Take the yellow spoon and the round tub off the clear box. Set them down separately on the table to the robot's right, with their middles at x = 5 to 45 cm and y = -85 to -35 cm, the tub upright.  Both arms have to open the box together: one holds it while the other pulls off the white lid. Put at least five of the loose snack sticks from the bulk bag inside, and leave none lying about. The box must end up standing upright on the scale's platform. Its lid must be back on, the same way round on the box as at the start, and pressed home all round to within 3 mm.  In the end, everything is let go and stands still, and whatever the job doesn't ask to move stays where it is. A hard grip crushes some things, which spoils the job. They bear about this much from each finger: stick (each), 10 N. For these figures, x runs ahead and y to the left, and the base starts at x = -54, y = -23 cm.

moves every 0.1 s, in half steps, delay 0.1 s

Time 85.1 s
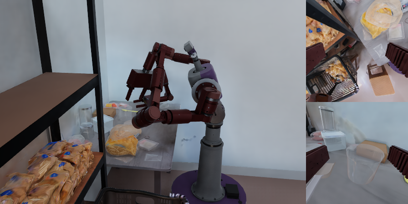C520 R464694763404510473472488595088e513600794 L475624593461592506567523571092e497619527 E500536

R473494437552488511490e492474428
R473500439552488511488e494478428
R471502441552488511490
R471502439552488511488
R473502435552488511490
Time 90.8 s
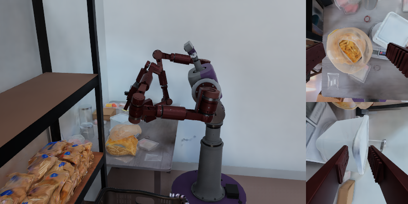C520 R465695698411522461480403491028e510595756 L458660656457590501511504599092e481619570 E500536

R525502505491518521500 L478554588504476501500
R527504502493520523500 L480554588502478500500
R529502502493518521500 L480554590502478500500
R524502501494514517500e492588501 L483552591500476502500
R518502499496512513500e494574513 L484552589498476502500
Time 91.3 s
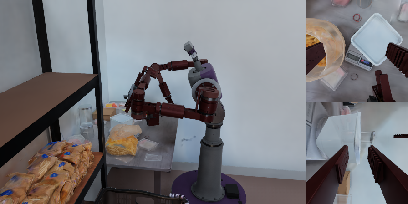C520 R471695699403502475499400499028e506618752 L455674682458590495488500599092e481623596 E500536

R494502499497506506500 L486544573498482502500
R471500494 L486534557498486502500
R479498497 L488516526500492502500
R496498501e498504512 L488502502
Re498506512 L485498492
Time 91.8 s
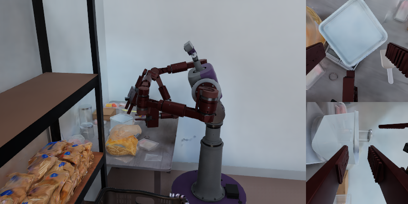C520 R469695698402496478503400501028e505625753 L455683698459590489476500597092e487625617 E500536

L485498492
L485498492
L485498492
L491498495
L495500497
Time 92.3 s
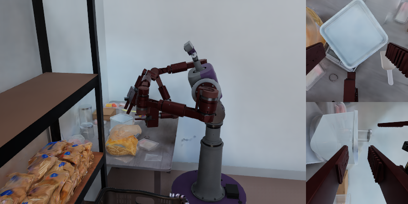C520 R469695698402496479504400501028e505626755 L453683698458590489475500597092e487625616 E500536

hold
hold
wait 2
R487502496500504500500 L520518501498504502500
R475504494500506500500 L541536502499506504500
R473504492500506500500 L545554504499506506500
